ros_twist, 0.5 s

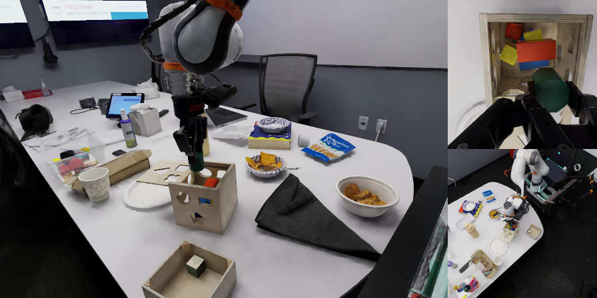R 562 218 195, -2 2 -100, -44 90 3, 37. Camera 68 550 483, 68 -60 -42, -68 -73 -8

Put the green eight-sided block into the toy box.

twist: {linear: {x: 0.001, y: -0.001, z: 0.000}, angular: {x: 0.00, y: 0.00, z: 0.00}}
gripper: {position: 0.000}
